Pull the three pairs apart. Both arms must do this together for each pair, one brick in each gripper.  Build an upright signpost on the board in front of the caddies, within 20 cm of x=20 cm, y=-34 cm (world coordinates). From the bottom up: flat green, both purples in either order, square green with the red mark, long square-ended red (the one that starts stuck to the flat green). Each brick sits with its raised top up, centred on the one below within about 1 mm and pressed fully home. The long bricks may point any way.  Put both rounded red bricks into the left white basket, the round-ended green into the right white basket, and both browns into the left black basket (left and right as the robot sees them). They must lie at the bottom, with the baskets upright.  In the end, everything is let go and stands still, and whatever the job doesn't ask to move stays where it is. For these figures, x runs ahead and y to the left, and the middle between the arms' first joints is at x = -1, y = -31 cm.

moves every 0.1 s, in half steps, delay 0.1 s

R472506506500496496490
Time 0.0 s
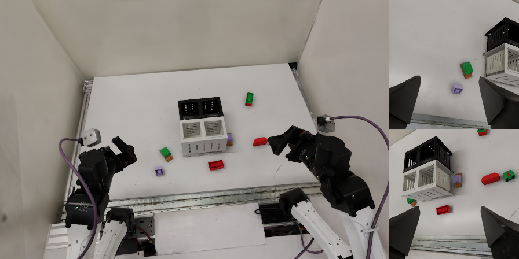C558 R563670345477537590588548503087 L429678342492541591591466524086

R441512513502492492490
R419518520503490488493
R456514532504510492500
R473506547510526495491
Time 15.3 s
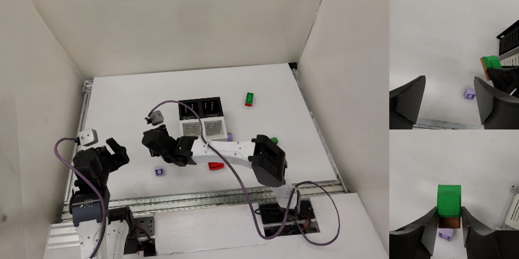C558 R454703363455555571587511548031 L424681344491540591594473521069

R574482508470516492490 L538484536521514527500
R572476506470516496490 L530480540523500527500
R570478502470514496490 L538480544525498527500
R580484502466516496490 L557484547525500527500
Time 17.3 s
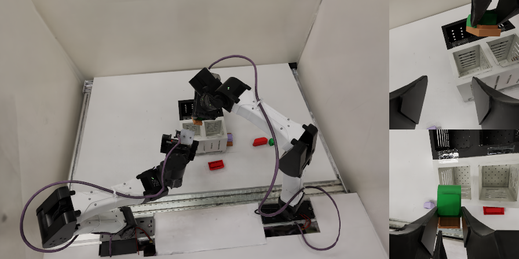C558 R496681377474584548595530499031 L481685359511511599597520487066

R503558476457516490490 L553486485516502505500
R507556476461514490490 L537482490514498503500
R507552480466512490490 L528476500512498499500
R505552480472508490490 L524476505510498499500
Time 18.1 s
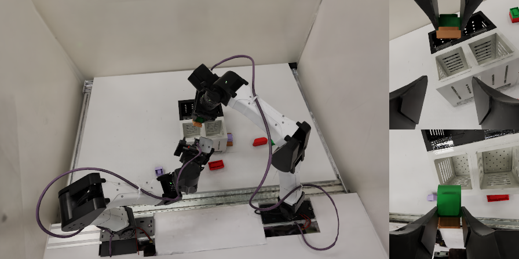C558 R497683375477590538595529488031 L492689357514505599595528485066

R502532492486502493490 L526470509508502496500
R502512496494502498490 L522470509506502494500
R502494498 L518470507506502494500
R500490500 L514470505506500494500
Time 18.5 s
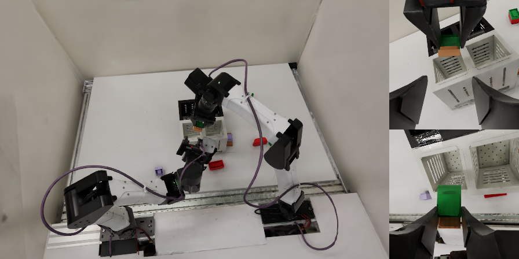C558 R497689374482594530596523485031 L494689358514504599594530486066

R500490500 L512470503504500494500
R500490500 L510472503504500494500
R500492500 L510472503504500494500
R500490500 L508472502504500494500
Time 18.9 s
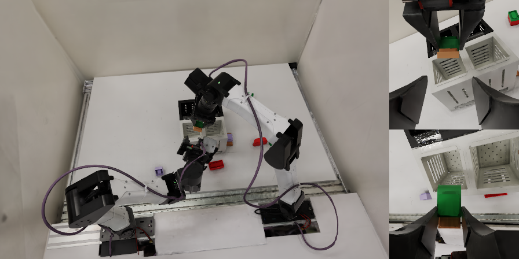C558 R497689374482594530596523484031 L494689358514503599595529486066

R500492500 L508476502
R500492500 L504484500
R500492500 L502492500
R500492500
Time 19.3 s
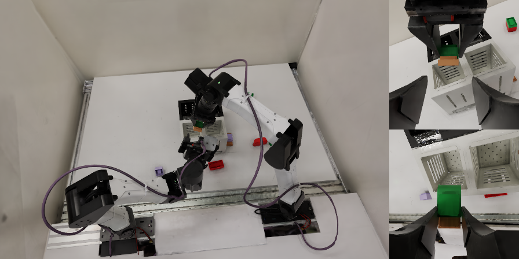C558 R497689374482594530596523485031 L496686359514501599595527486066

R500492500
R502494502
R502496502
hold
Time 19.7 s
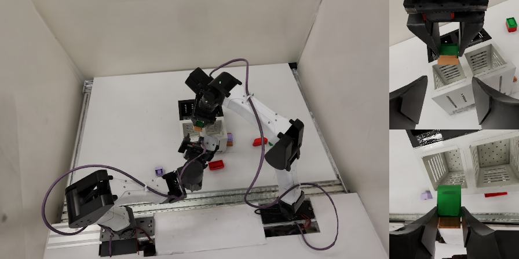C558 R497688374481593531596524485031 L496685359514501599595527486066

hold
R500506502
R500506502
R500506502
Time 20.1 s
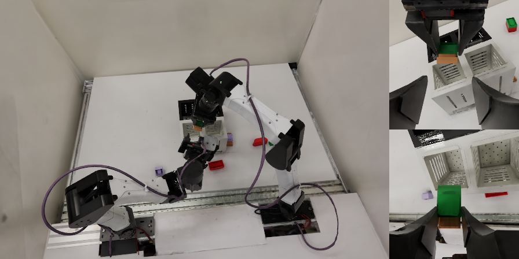C558 R497687374481593531596525485031 L496685359514501599595527486066

R500506500
R502506500
R502506500 L500498508
R502506500 L499494516502502500500
R500506500 L499492524
L498492528504504500500
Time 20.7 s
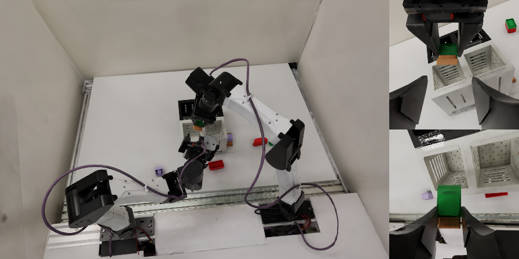C558 R497688374481593531596525485031 L496685359514501599595527486066

L499496524
L503500524
L505502522
L505504524
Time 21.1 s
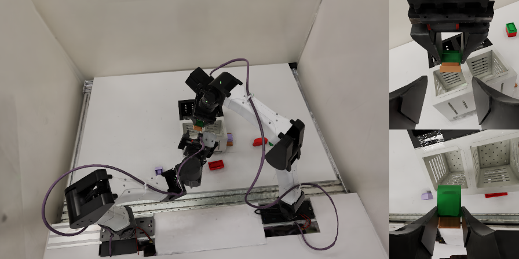C558 R497688374481593532596525485031 L496683362515499599595526486066

L503502526
L505504524
L505504524
L503506520
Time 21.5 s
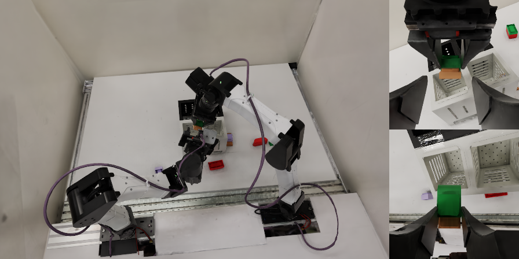C558 R497688374481593532596525485031 L496683365515499599595526486066

L501506514
L501506510
L502506508
L500506508
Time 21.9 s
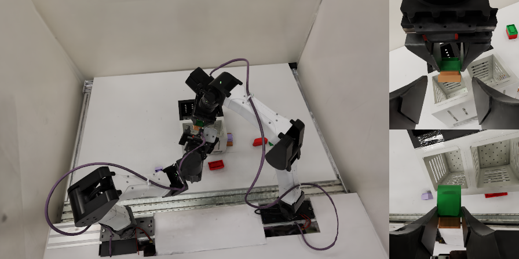C558 R497688374481593532596525485031 L496683366516499599595526485066

L500504508
L500504508
L500502506
hold
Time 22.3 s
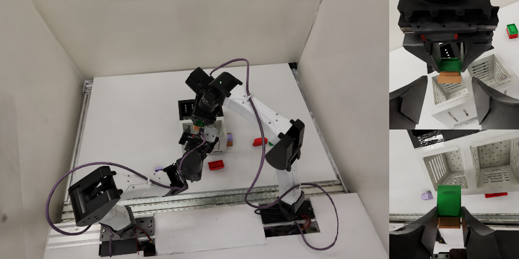C558 R497688374481593532596525485031 L496684366516500599595527485066

hold
hold
hold
L500498500500500500460
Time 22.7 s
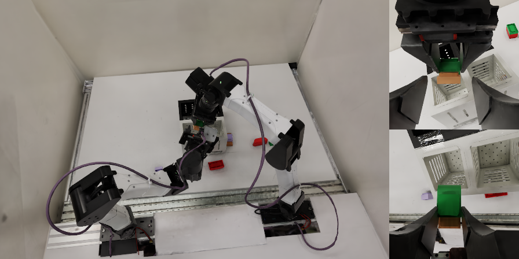C558 R497688374481593532596525485031 L496684367516500599595527485066

L498500500500500500460
L498500500500500500464
L498500500500500500489
L498500500500500500490
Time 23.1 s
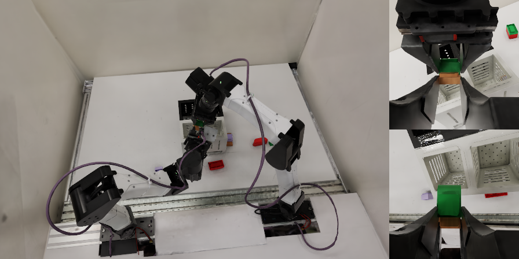C558 R497688374481593532596525485031 L497684367516499599595527485031

L498500500500500500490
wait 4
R502498502500502502490 L498504496500496498490
R504496506500506506490 L496506494500494494490
R506492508500508508490 L495510490500492492490
R507490510499510510490 L495512488501490488490
R509482513499510510490 L491514485501490488490
R511476515500510508490 L489514481501492488490
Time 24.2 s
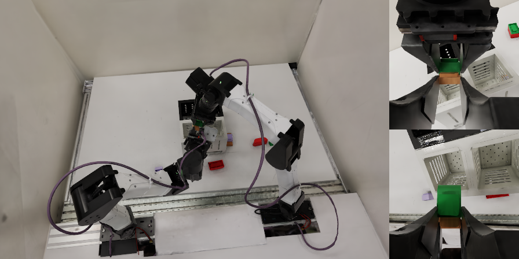C558 R496688375480593531595525484031 L496685367515500599595527486031

R513470519502510508490 L489516477501494490490
R515470521504510506490 L489518479501494490490
R513474521504508504490 L489520481498494494490
R511480521506508504490 L489524483
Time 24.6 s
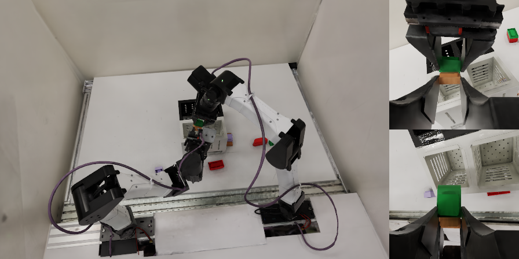C558 R497687374479593529595527483031 L496684366514497599597523488031

R511482523506508502490 L489526485
R509486517506506502490 L491526487
R502486508504504502490 L493526488
R498488504 L495522490
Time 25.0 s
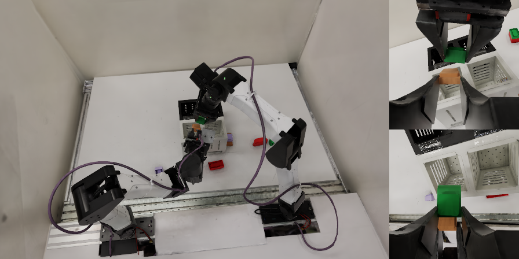C558 R499686377480593531594527481031 L495685365511497599597523489031

R498488502 L498512494
R500494500 L500504498
hold
hold
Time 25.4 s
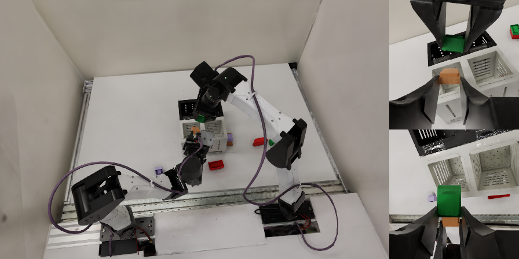C558 R498685378479592532594529480031 L495687364511498599597522490031

hold
R510506501502494494490 L479490517490498499490
R520514503505488486490 L458478534480496497490
R528522506507484482490 L441468547472492494490
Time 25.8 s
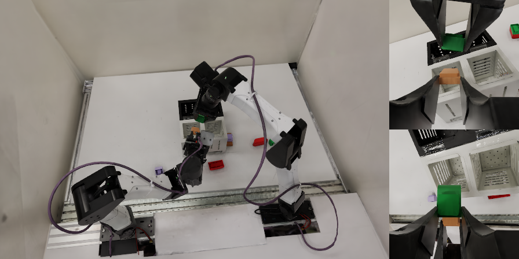C558 R498685378479592533594528480031 L494688364510500599597522490031

R536528506507480476490 L433454558468490490490
R542534506509476474490 L437462557465492490490
R538524508511476477490 L445488547462496496490
R539522510511476477490 L439506545456498498490
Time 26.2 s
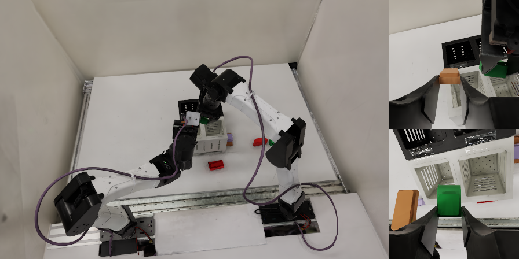C558 R502690378486593533597519487031 L483681374503511599599515496031

R537510510515476479490 L440508543456498498490
R537506510515476481490 L440500541460498494490
R532498506513480485490 L462496526472500494490
R528490506513482489490 L475512517476502495490
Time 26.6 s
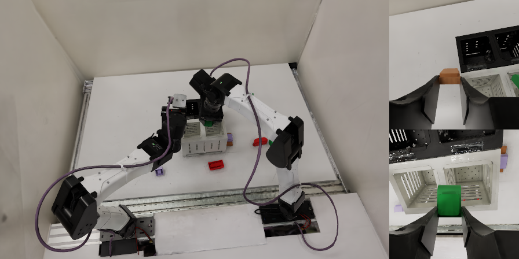C558 R506695379494594534600508496031 L473681382498529596599512498031

R524484505513484491490 L483524513478502497490
R524486503512486493490 L481522517480500497490
R524488503510488493490 L479510523484498495490
R522486501510488495490 L483500521490498495490
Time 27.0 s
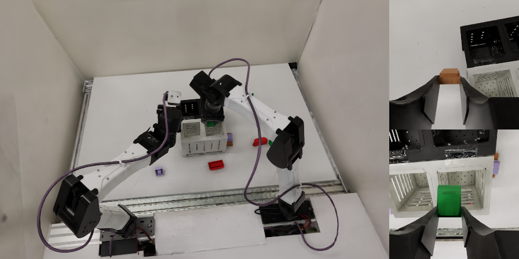C558 R508697380496593536600504501031 L469687383498540592599511497031

R520484501510490495490 L487494517494500496490
R518484501508490494490 L489492517494500496490
R518484501508490496490 L489492517494500496490
R518484501508490496490 L487492519494498496490
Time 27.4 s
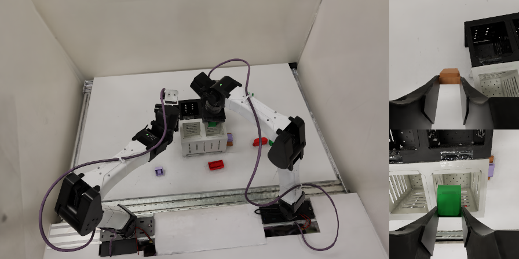C558 R510697381498593537600501504031 L467689384498544590599510497031

R516486499508492496490 L489490517
R516482499508492498490 L493484516
R512480499506494498490 L495480512
R512480497506494500490 L497478512
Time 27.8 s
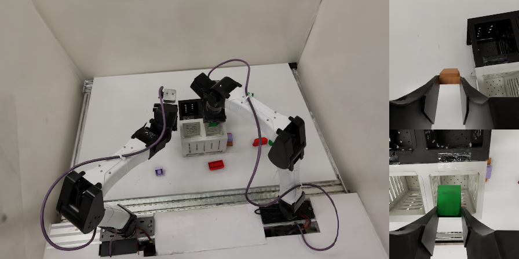C558 R511698381499592538600499506031 L466691385498547588600509497031

R510478497506494500490 L497478512
R510480497506494500490 L497478512
R510480499506496500490 L495478512
R508488498 L497478510
